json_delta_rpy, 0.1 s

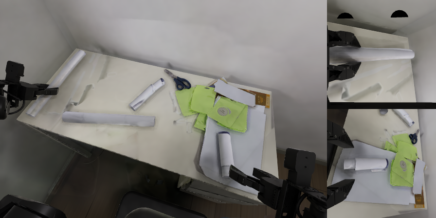R 310 -200 121, 45 28 -85, 21 -95 -21, 81. L 447 694 55, 64 9 -76, -1 -99 -13, 39. Camera 143 28 701, 48 14 -87, 29 -96 0

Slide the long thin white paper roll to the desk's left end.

{"right": {"grip": 0.76}, "left": {"position": {"x": 0.5, "y": 0.2, "z": -5.0}, "grip": 0.32}}
